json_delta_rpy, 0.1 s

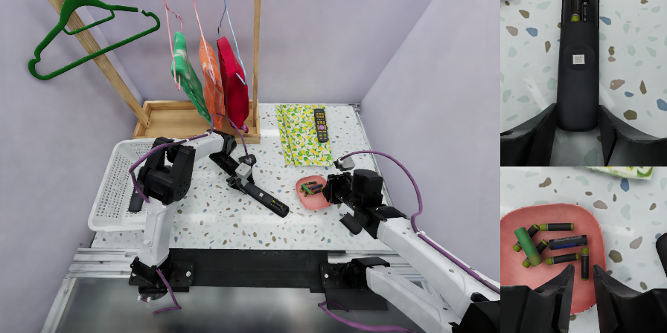R 284 -269 57, 72 13 -69, 18 -98 1, 20. L 303 31 19, -51 -74 -44, -83 55 2, 46. Camera 29 26 703, 47 0 -88, 1 -100 0

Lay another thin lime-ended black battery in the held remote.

{"right": {"position": {"x": -1.1, "y": -1.1, "z": -3.2}, "rotation": {"roll": -0.3, "pitch": 0.8, "yaw": -0.3}}, "left": {"grip": 0.00}}
